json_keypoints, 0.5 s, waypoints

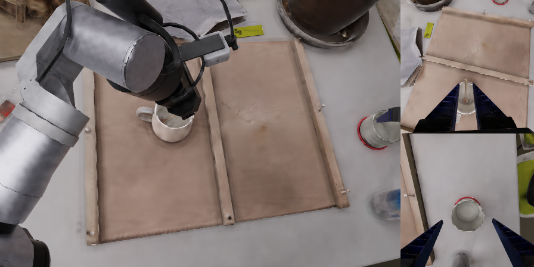R 356 -427 92, 26 -2 -97, -8 -100 0, 103. L 424 60 144, 16 -57 -81, -97 -26 -1, 30. Camera 163 186 700, 30 -21 -93, -14 -97 18
{"right": {"points": [324.5, -425.1, 208.3, 360.3, -365.9, 92.5, 350.8, -489.0, 92.4]}, "left": {"points": [405.3, 128.0, 241.1, 400.3, 53.6, 143.7, 448.4, 66.6, 144.1]}}

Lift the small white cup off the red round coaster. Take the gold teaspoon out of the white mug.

{"right": {"points": [324.5, -424.9, 208.3, 360.2, -365.9, 92.3, 350.8, -488.9, 92.4]}, "left": {"points": [414.5, 121.9, 241.7, 405.5, 49.2, 143.4, 454.2, 60.5, 143.3]}}
